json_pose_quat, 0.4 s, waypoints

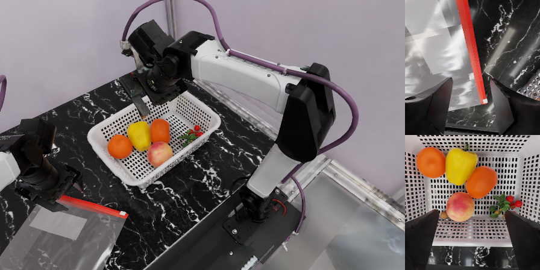R 343 -237 216, 64 4 -77, 6 -100 0, 88. L 329 60 83, 26 0 -97, 40 -91 10, 53. Camera -126 2 698, 48 -42 -77, -66 -75 0
{"right": {"position": [0.343, -0.237, 0.216], "rotation": [0.010, -0.939, -0.026, -0.342], "gripper": 0.088}, "left": {"position": [0.329, 0.060, 0.083], "rotation": [0.026, 0.969, 0.211, 0.127], "gripper": 0.053}}

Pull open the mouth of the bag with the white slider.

{"right": {"position": [0.342, -0.237, 0.221], "rotation": [0.010, -0.936, -0.030, -0.350]}, "left": {"position": [0.332, 0.058, 0.081], "rotation": [-0.023, 0.964, 0.264, 0.027], "gripper": 0.049}}
